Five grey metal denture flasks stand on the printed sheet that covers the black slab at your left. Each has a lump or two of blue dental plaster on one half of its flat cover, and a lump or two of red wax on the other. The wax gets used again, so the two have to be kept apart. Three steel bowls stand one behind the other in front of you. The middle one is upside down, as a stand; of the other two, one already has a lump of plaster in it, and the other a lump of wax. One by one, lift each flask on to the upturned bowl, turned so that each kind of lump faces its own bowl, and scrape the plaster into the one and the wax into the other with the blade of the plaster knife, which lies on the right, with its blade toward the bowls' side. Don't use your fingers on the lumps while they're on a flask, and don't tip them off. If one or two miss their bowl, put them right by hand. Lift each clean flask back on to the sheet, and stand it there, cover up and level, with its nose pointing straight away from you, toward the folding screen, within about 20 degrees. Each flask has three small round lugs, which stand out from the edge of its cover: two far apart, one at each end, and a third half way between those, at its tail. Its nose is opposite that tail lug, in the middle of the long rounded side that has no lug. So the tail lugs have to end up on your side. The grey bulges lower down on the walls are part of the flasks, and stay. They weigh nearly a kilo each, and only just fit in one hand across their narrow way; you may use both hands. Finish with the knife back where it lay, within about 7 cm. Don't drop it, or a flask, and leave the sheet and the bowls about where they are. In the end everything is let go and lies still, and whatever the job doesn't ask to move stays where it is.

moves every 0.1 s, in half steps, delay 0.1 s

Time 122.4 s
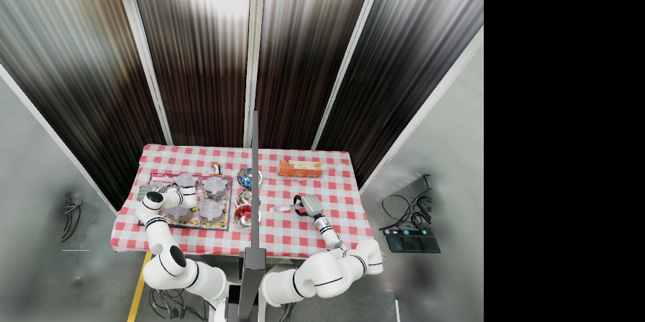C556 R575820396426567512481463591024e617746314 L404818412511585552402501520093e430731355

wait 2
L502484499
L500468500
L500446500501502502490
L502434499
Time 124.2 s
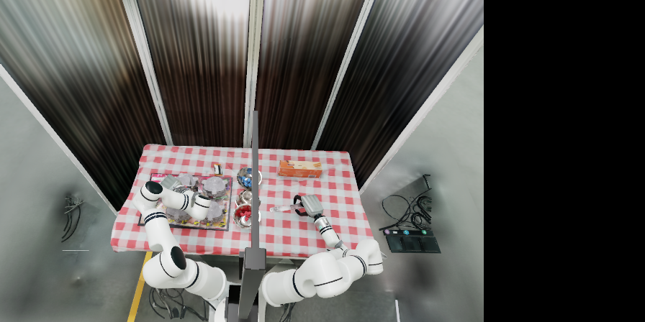C556 R575820396426567512481463591024e617746314 L438802412533585542422500562093e431718359

L569500500500526500490
L569500500500526500490
L571502499500528500490
L573504498497528499490
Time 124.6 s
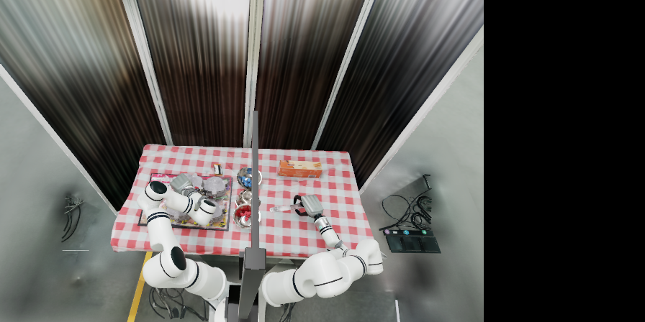C556 R575820396426567512481463591024e617746314 L452801413540585535434499575093e434719360

L573504498497528499490
L572500501500528500490
L573502498500528500490
L575502497499526498490
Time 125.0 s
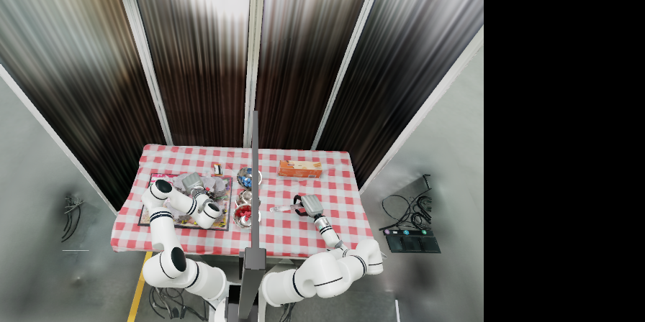C556 R575820396426567512481463591024e617746314 L466802413546585527450499587093e438719361

L573502498497526499490
L573502498498528501490
L574502500500528500490
L574502500499528498490
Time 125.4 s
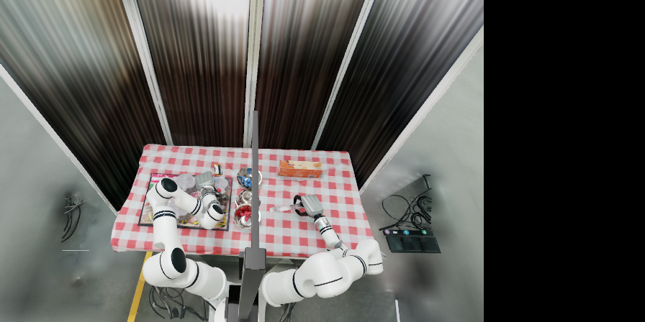C556 R575820396426567512481463591024e617746314 L480802413550585517467500594093e443718362

L571502499499528498490
L571502499500526500490
L573502498500526500490
L575500499499528498490
